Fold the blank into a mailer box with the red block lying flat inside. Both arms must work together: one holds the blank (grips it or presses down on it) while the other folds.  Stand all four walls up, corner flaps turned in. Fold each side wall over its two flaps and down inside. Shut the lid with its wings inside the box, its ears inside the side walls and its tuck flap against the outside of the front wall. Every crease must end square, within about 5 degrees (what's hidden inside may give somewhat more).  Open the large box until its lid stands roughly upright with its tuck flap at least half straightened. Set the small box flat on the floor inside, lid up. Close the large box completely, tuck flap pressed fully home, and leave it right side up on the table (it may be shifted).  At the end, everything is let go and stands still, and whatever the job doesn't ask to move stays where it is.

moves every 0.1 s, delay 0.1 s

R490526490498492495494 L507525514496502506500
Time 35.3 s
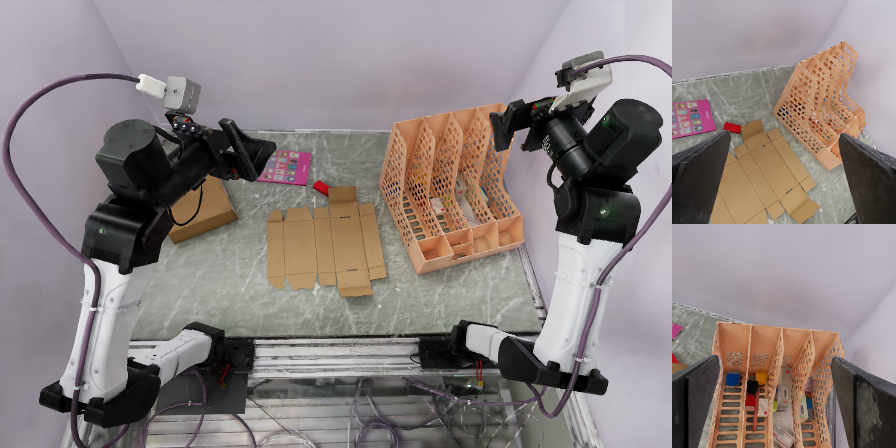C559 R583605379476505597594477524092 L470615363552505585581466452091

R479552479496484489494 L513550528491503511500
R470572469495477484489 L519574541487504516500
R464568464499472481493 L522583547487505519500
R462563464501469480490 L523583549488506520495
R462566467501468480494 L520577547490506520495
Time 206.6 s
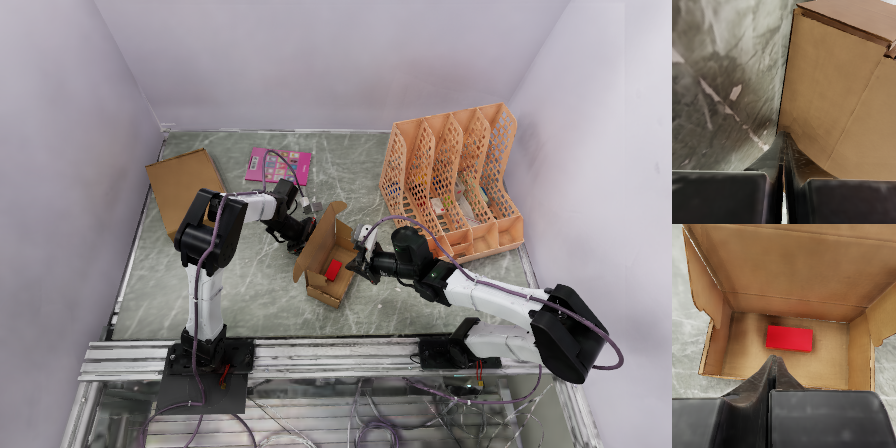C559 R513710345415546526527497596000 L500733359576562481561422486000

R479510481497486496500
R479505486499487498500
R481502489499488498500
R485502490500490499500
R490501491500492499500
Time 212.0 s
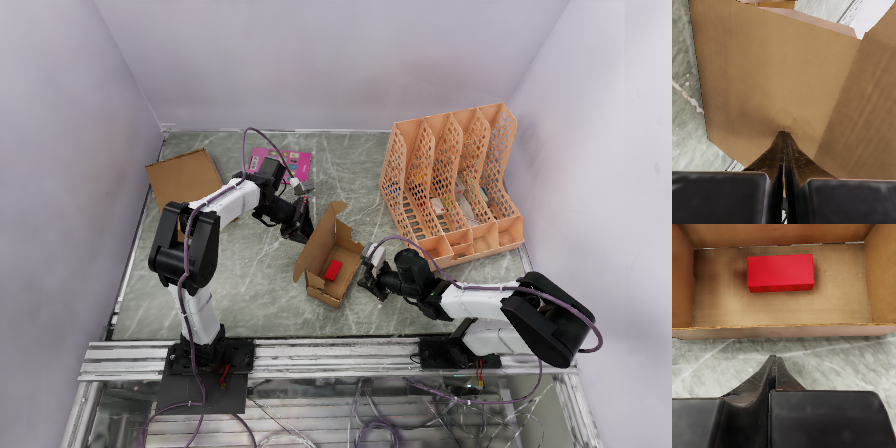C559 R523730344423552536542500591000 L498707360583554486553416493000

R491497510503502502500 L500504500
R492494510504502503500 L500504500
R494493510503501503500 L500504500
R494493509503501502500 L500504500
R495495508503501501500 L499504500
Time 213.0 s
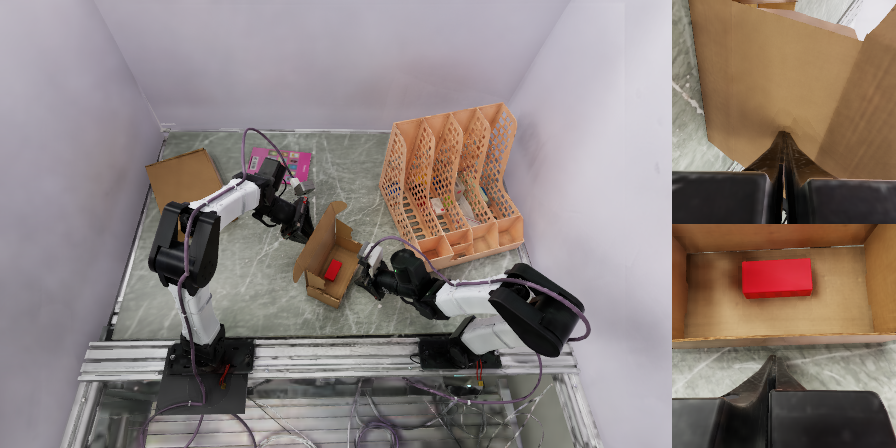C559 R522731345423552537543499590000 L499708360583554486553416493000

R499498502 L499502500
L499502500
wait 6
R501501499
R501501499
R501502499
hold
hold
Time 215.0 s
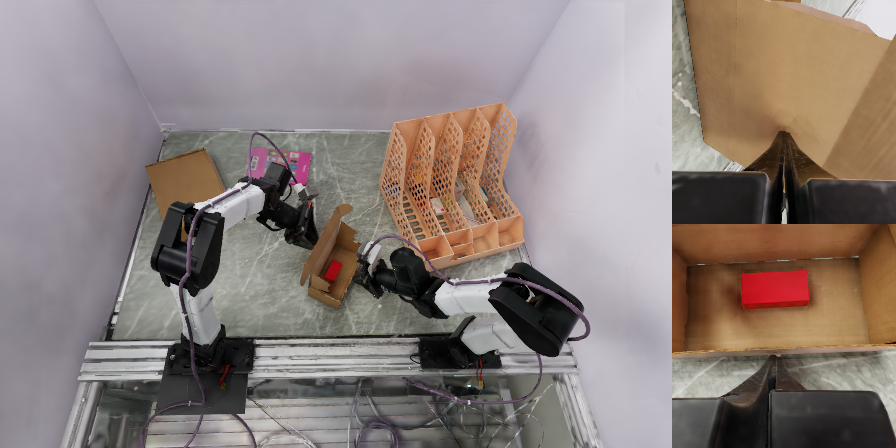C559 R521729346422550538543499590000 L501710357582555484555416496000

L512494500504500498500
L511494501504500498500
L510494501504499498500
L511495500505500498500
L512495499505500498500
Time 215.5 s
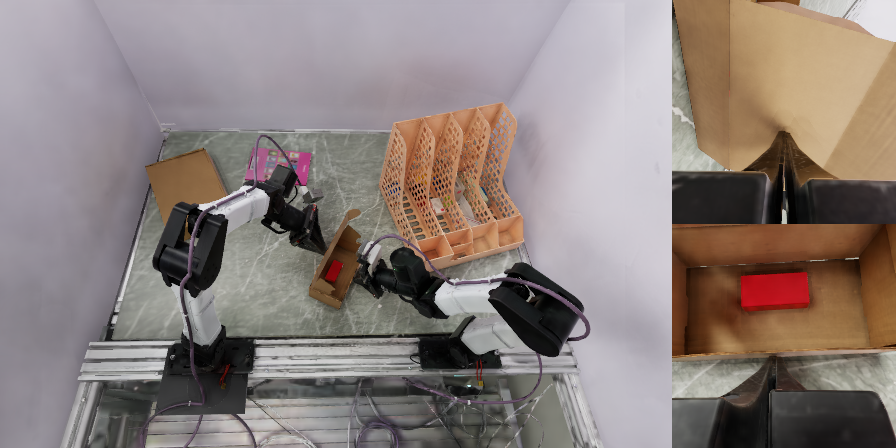C559 R521729346422550538543499590000 L504711356582555483555417496000

L510493501505500498500
L508491502505500498500
L505490503505499497500
L504490503505500497500
L504490503505500497500
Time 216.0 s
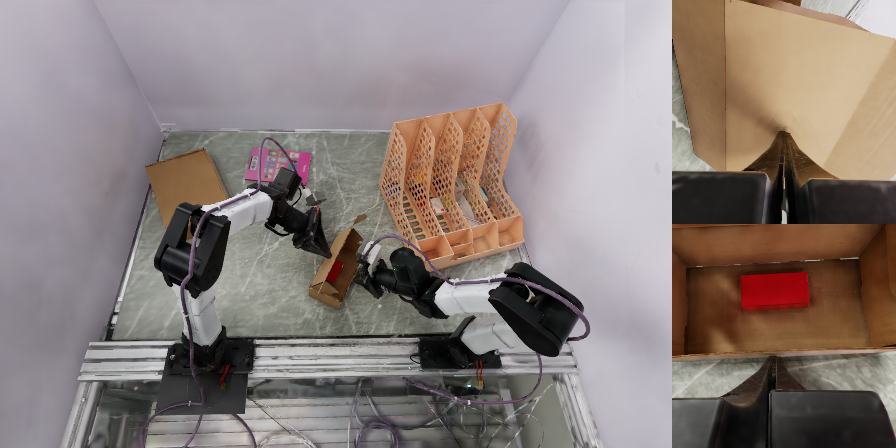C559 R521729346422550538543499590000 L506712355582555483555417497000

L504489504505500497500
L504489503505500497500
L503491502504500498500
L502494501
hold
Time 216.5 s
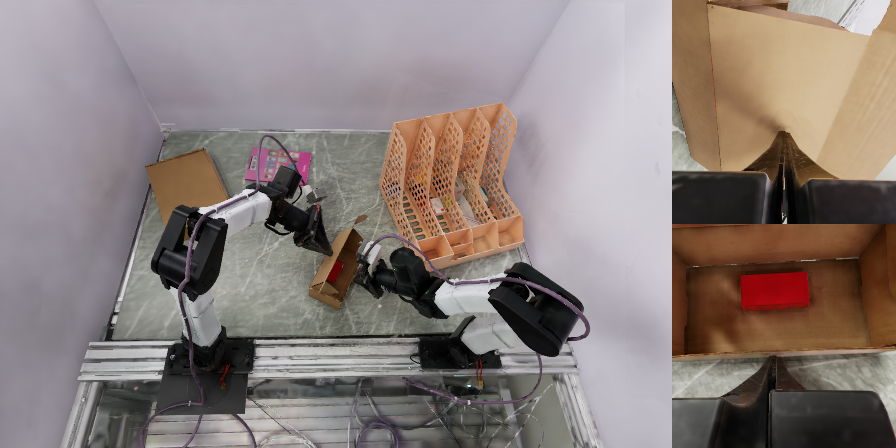C559 R521729346422551538543499590000 L507710356583554486554416493000

hold
hold
L500502500
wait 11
R512496491500501500500 L503504499500500502500
R524493483500502500500 L507506497500500504500
R534489476501503500500 L510509496501500505500
R527490482 L508507498501500504500
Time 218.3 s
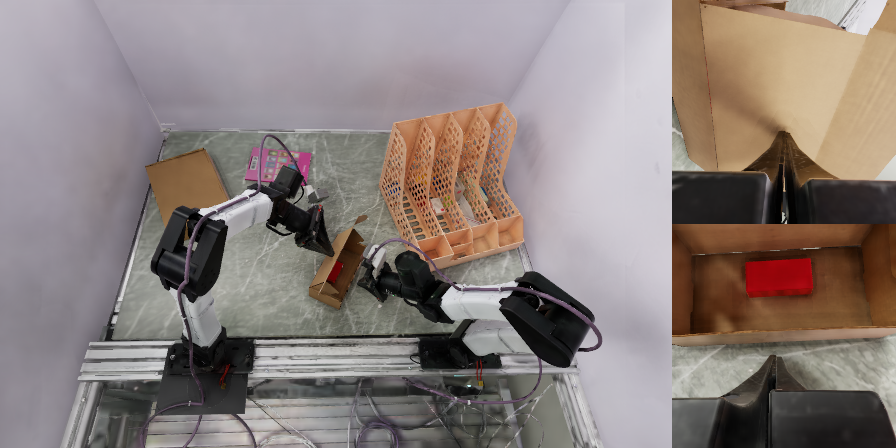C559 R523729344422551538543499590000 L508710355582555486554416493000

R525490481496503494500 L508510499501499505500
R524493479491504488500 L508512499501499506500
R523494479489504487500 L508512499502499506500
R516482482491503489500 L508513499502499506500
R514486483490503488500 L506512501502499506500
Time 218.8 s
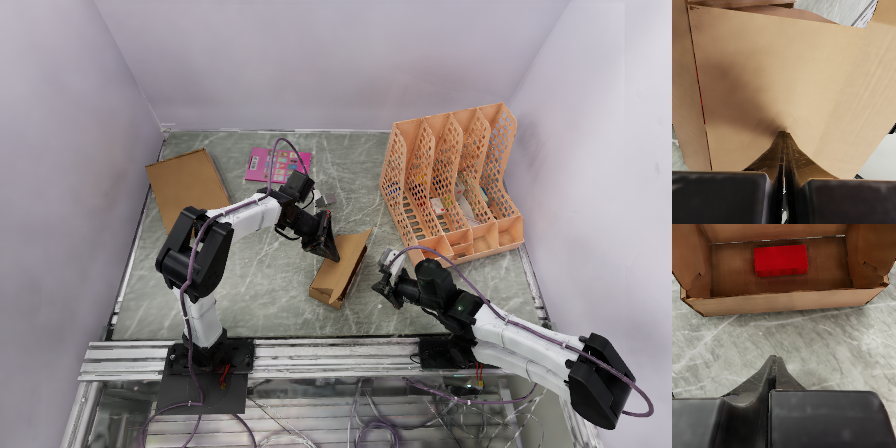C559 R532720338424549542546496589000 L512713352578561485560421491000

R514490482489503487500 L504512502501498505500
R512489485491504490500 L503511502501499504500
R511487489493504492500 L503509503501499503500
R508489492495504495500 L502506503502499502500
R505491495496503497500 L503507502502499503500
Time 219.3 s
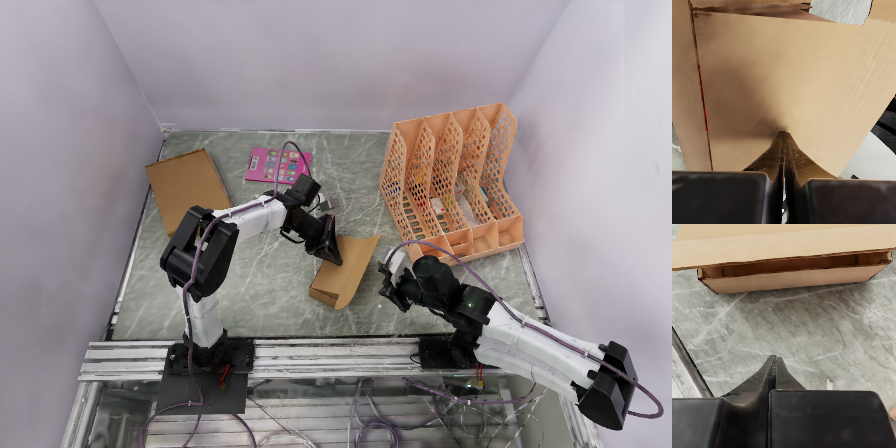C559 R536716333432562539547497588000 L513717352575565486564424491000

R502491497498502499500 L503508502502499503500
R500491499 L503510502502499504500
R498488500 L503512502501499504500
R497487501500501503500 L503512502501499504500
R496488501500501503500 L502509502501499503500
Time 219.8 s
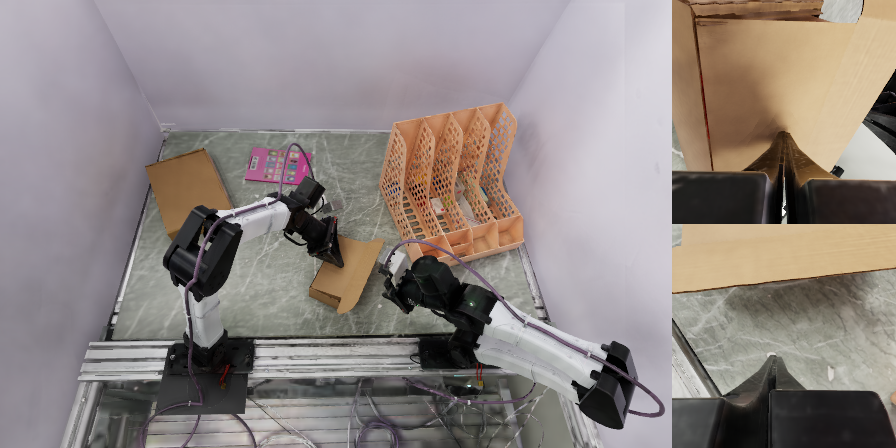C559 R537716332435565538548498587000 L514719351572568486567427490000

R498493500 L501505503
R499498499 L500502503
L500501503
L500501503
L500501503
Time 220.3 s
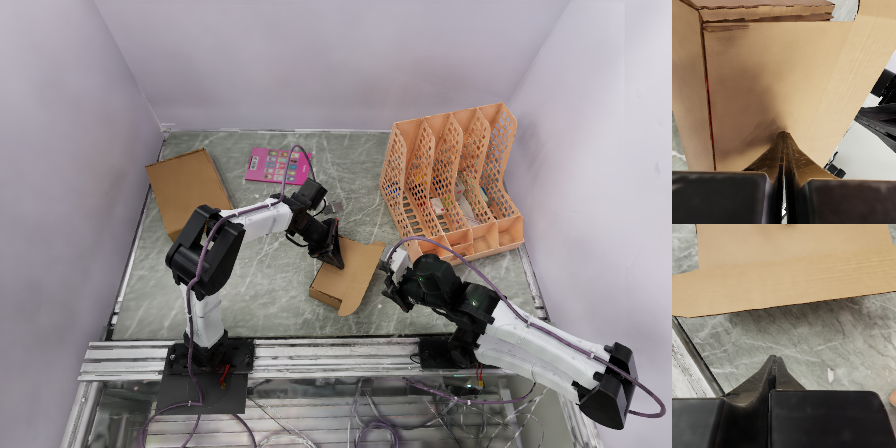C559 R537714332434564539549499587000 L514721351571569487569428491000

L500501503
L500501502
hold
hold
hold
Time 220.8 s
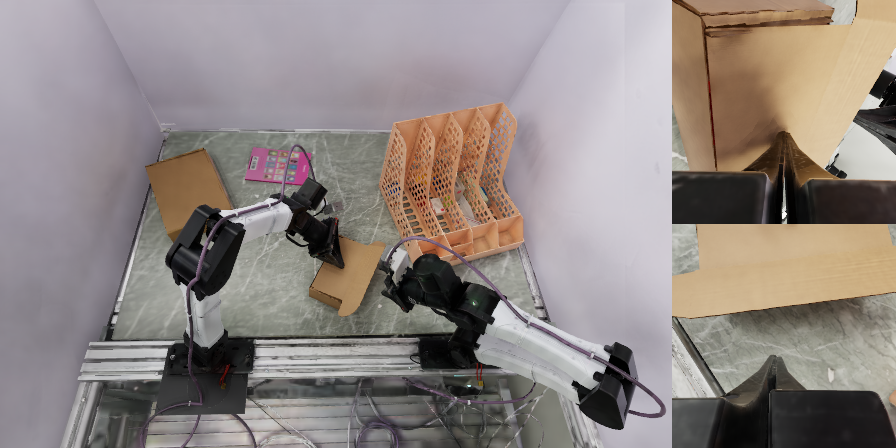C559 R537714332434564538549499587000 L514721352571570488569428490000

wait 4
R494491490497503495500 L500501500
R489482480494505491500 L500502500
R487477476493507488500 L500503500
R490482481494511483500 L500503500
R495492486496513477500 L500504499
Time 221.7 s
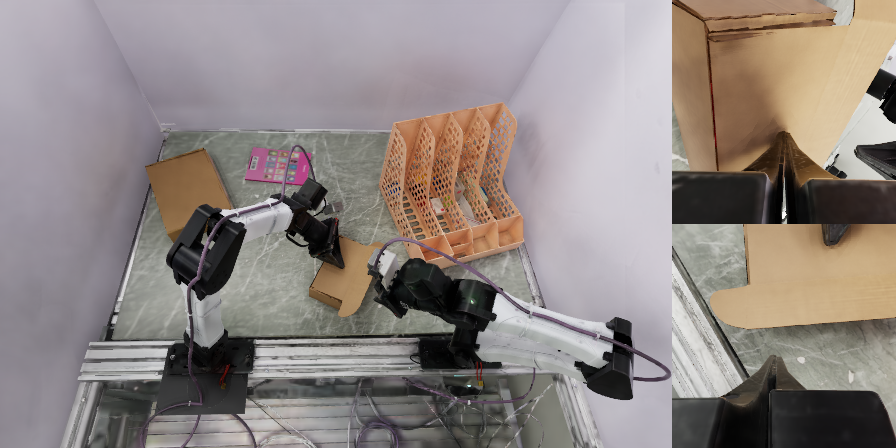C559 R530706325435568533546500589000 L514721352571570488569428490000

R493500491499511472500 L500504499
R491503496503509470500 L499503499
R492505500506506469500 L499503498
R492504501508504469500 L499502498
R494501502508503472500 L499502497
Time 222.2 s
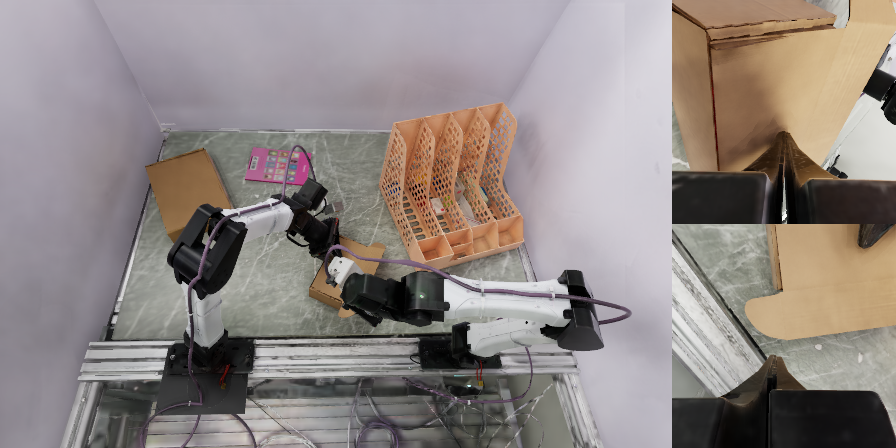C559 R519705319461585535547486587000 L515722353571569488569428490000

R497500503508502474500 L498502498
R503501504507502477500 L498502498
R510501505506502482500 L498502498
R511501504506502484500 L499501498
R511500504505501485500
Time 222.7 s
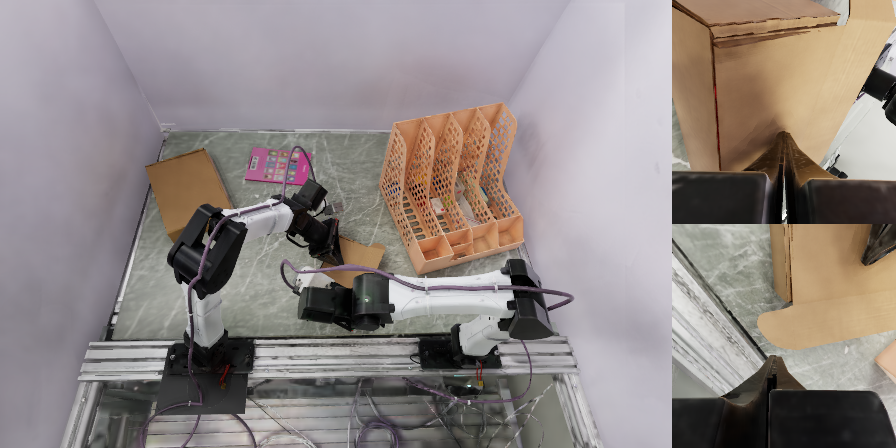C559 R512705317480590539541471587000 L515722352571570488569428490000

R506499503505501485500
R505500504505501486500
R506500504505501485500
R507500504505500485500
R509500504505501487500
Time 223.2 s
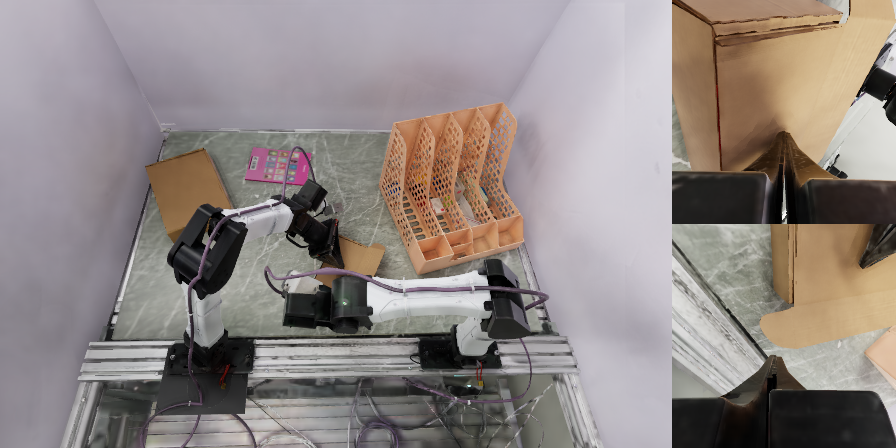C559 R509704316487590541537466586000 L514723352571570488569428490000

R512500505505501490500
R514500506504501492500
R513499506504501493500
R512500506504501494500
R512499506504501494500
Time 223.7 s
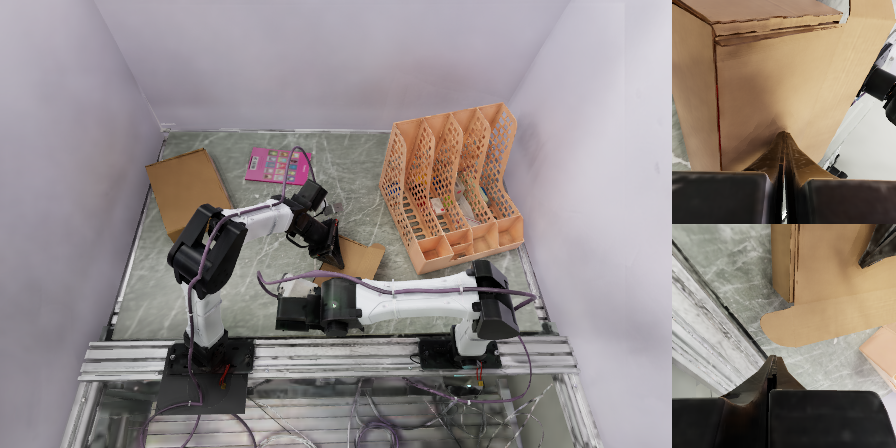C559 R508705316493590542534462586000 L514723352571570488569428490000

R510500505503501495500
R508501504502501496500
R504501502
R502501501
hold
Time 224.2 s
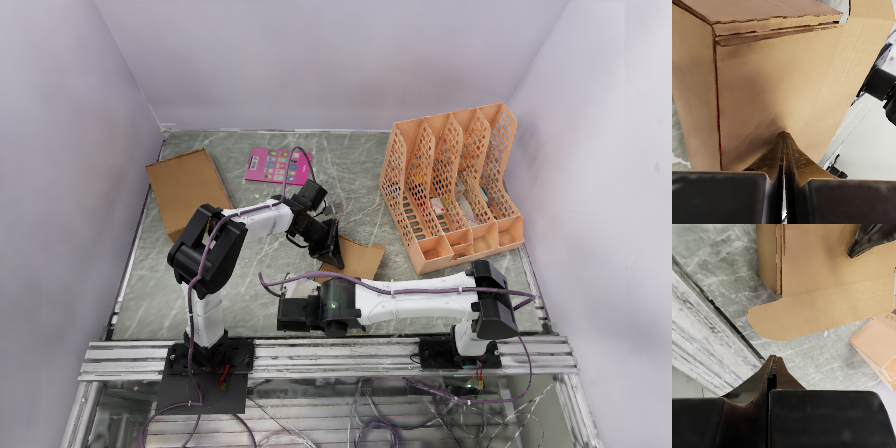C559 R511704317497589545533458585000 L514723352571570488569428490000

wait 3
L499490500501501500500
L497480501
L496479502507507497500
L496477504513513493500
L496478506519518490500
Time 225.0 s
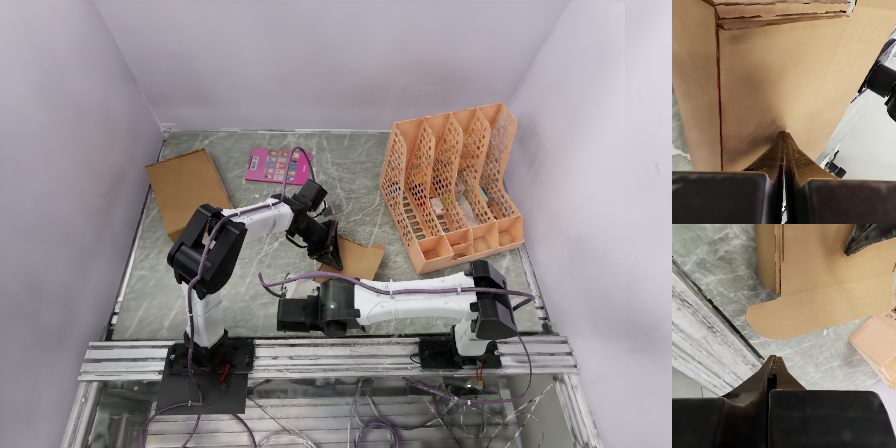C559 R511705318498589545533458585000 L513722351569571485570429489000

L496479507522521488500
L497479507523523487500
L497479507523523486500
L497478506523524485500
L497479506523524485500
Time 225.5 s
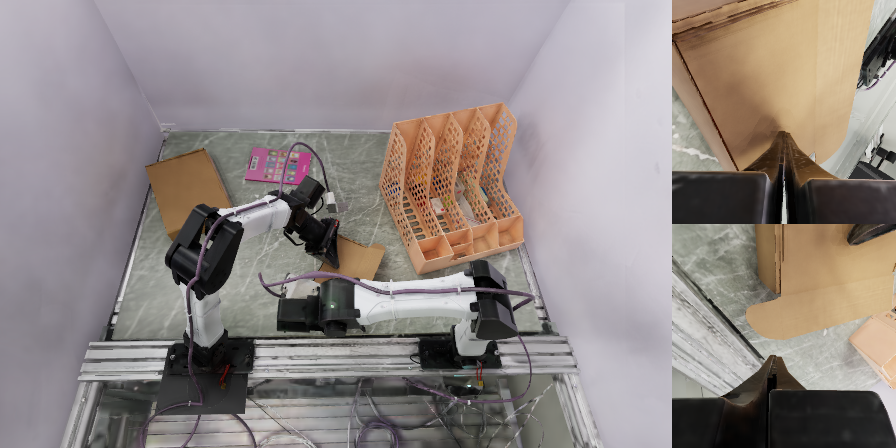C559 R511705318498589545533458585000 L511721351571568483560429464000

L497479506524524485500
L498478506524524485500
L498478506524524485500
L498478506523523485500
L497478506523523485500
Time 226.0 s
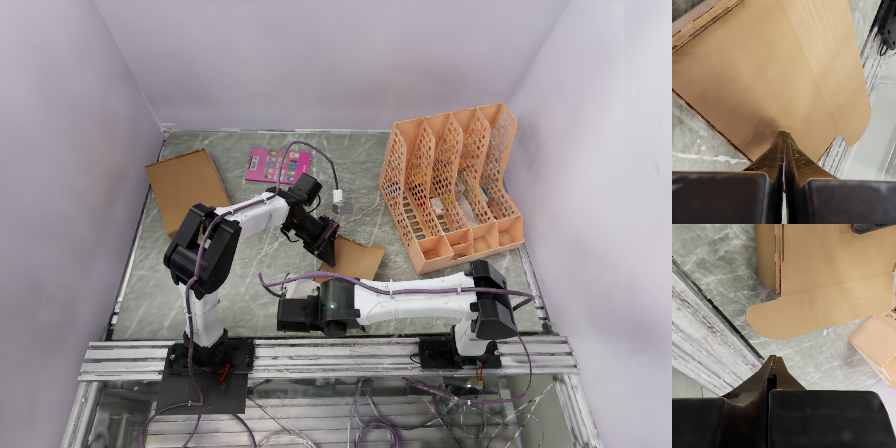C559 R511705318498589545533458585000 L509720353573564479537436433000

L497478505523523485500
L497479505523524485500
L497479504523524485500
L497480504523524485500
L496483503522523485500
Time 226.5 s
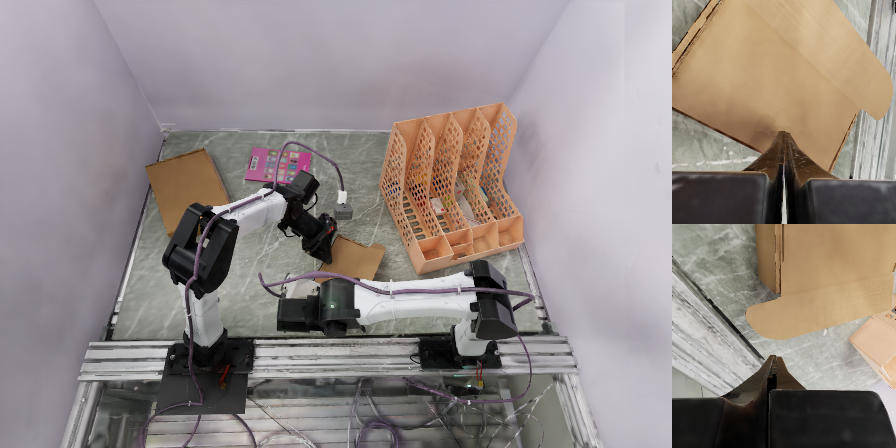C559 R511705318498589545533458585000 L507719354574562474510451413000

L496485503522523484500
L496486503522522483500
L497488503522522482500
L497490502521522482500
L498490500515517486500
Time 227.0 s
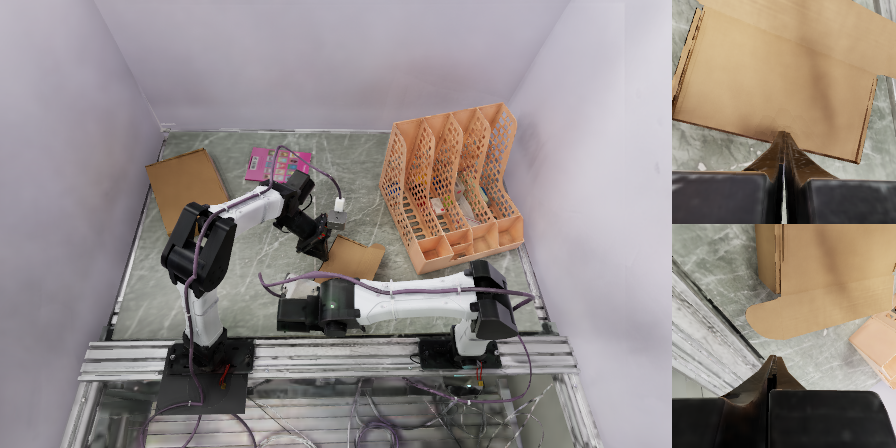C559 R511705318498589545533458585000 L504719356575559470482474405000

L497492498514516487500
L496495497514516487500
L497495496511514488500
L498495495506509491500
L500494494502506494500
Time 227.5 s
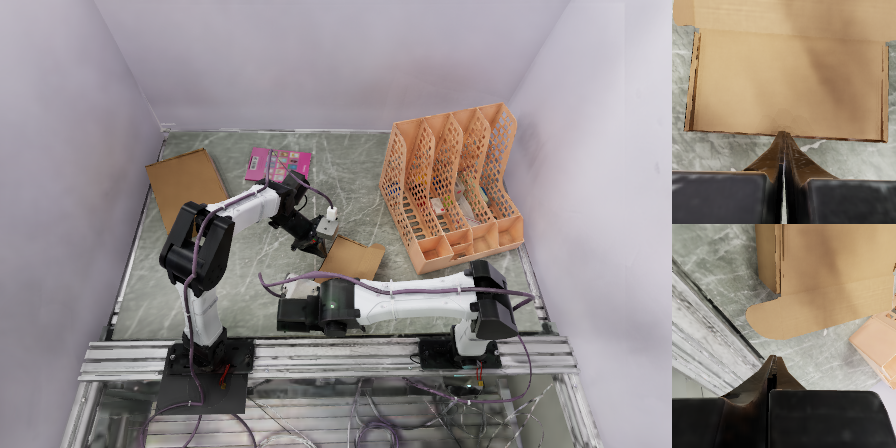C559 R511705317498589545533458585000 L503719357575557468464495407000

L500494494499503495500
L500494494498502496500
L500494494497501496500
L500495495497501497500
L500496496497500498500
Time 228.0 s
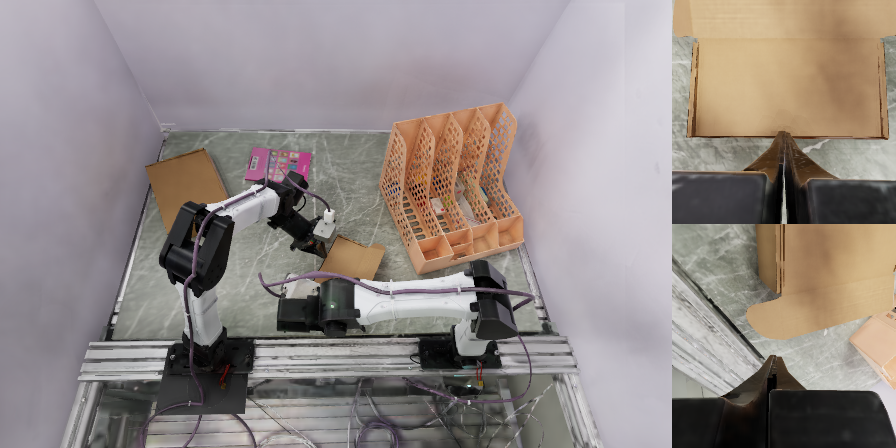C559 R511705317498589545533458585000 L503718356576555466459499409000

L500498497
hold
hold
hold
hold
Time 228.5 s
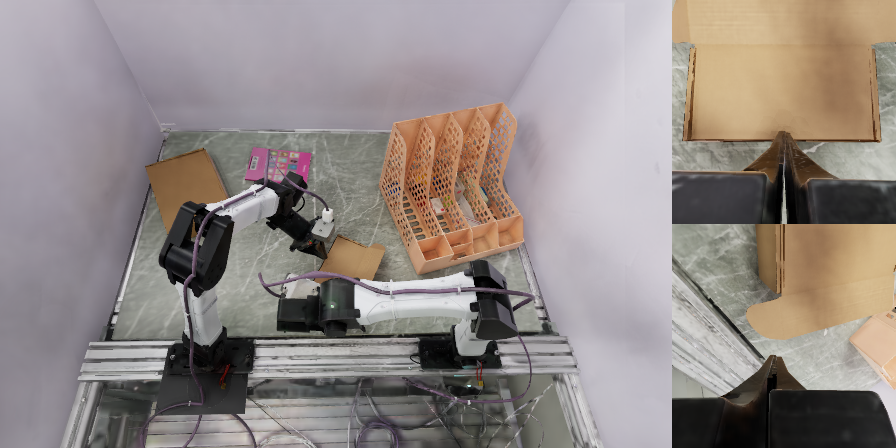C559 R511705317498589545533458585000 L503717355577553464459498409000

R499509501 L500504500
R499517501 L501507500
R499523502 L502509501
R502522501 L503507503
R503522501 L503507504
R503521501 L503507503
R505523502500500496500 L503508502
